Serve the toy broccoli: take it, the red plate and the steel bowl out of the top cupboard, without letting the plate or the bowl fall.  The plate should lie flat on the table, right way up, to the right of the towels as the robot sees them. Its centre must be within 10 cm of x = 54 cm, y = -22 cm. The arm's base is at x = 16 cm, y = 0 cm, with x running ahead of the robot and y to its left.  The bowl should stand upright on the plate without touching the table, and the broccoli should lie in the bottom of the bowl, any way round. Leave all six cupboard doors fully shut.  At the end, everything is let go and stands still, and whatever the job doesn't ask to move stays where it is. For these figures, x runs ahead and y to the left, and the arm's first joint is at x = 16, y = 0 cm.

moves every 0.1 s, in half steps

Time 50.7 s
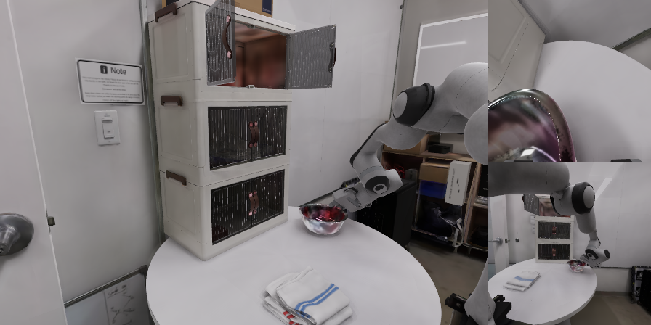C513 R599610528424559529563553557041e628499428

R515410481489500485500
R497418470492498485500
R463438445498494482500
R446436435502492480500
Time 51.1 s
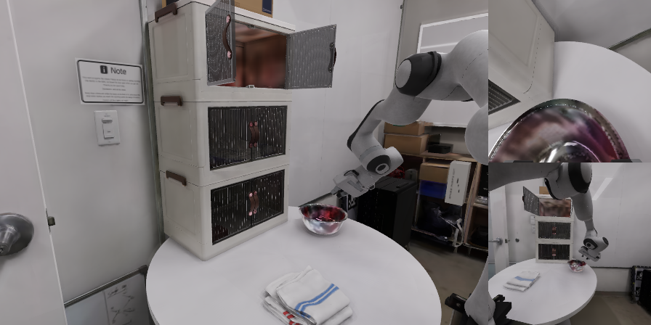C513 R597593521431568524567548557041e624479423

R434432427505494480507
R434434427505494480507
R438434428506494481509
R440434429506492481505
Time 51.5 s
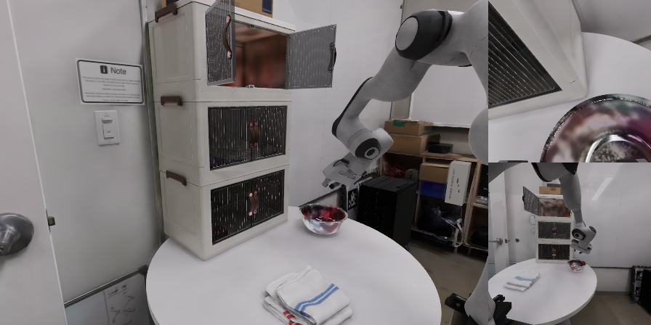C513 R583579507439576523569536563048e615459413

R438432428506492481507
R438434428505492480505
R440432429505494480507
R439432431505494480505
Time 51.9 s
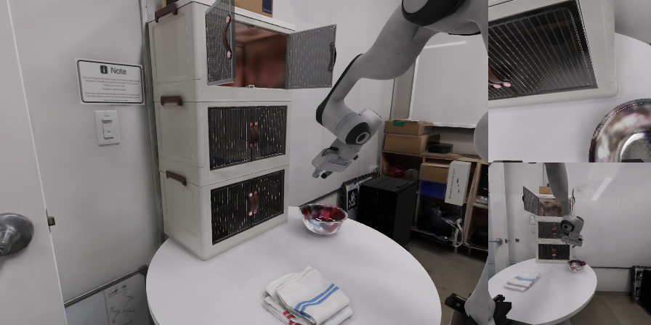C513 R569565492448582523569524569054e608445399

R439434431505494480507
R437434429505494480505
R442432433506494481507
R444430436506494481505
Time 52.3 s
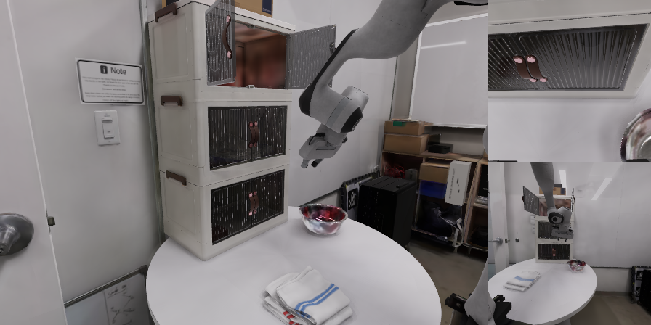C513 R556551478458588524567511573059e604436383

R451422447506496487507
R455416457507498490505
R463408472508500497500
R469404480508502500500
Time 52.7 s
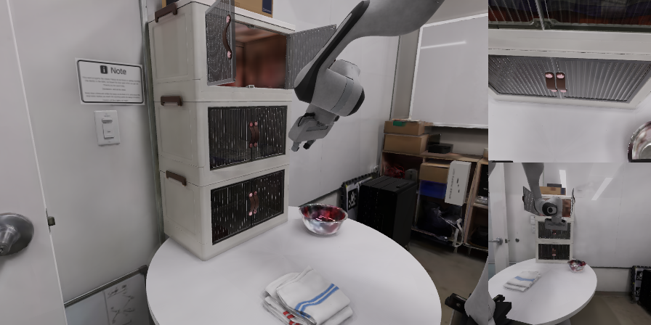C513 R546533470462588529566503575063e606430368

R474394493510502504500
R479390500510504507500
R481386507510504509500
R479388508511504512500
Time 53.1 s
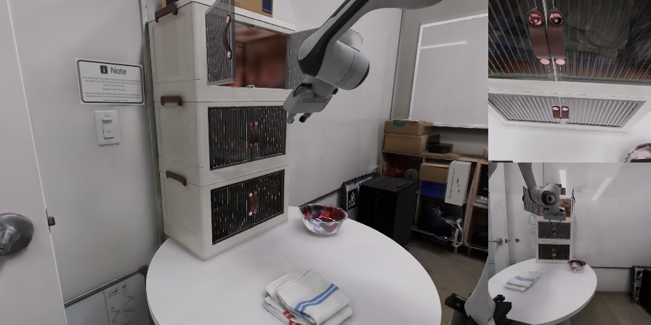C513 R542509471459583537568501574063e612427357

R478388510511504512500
R478390510510504509500
R473400521510504509500
R469408531510504509500
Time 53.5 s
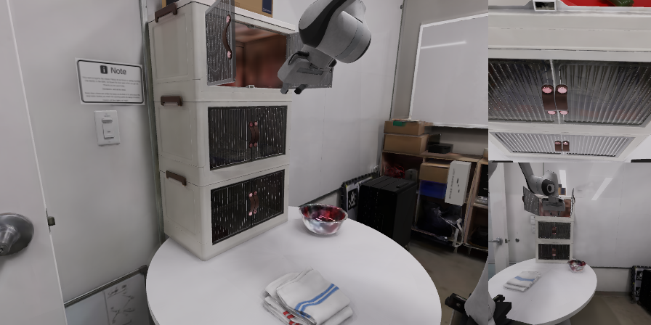C513 R537487473454576545570500572063e614426353

R463428550511504512500
R455440562511504512500
R454464569509504511500
R456478566508504510500
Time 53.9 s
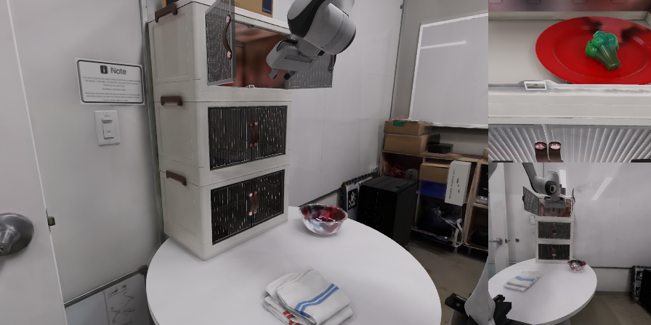C513 R528477485450569552572500570063e610427360

R462482560507502507500
R474486541506502505500
R478490534504502504500
R480492531503502506500
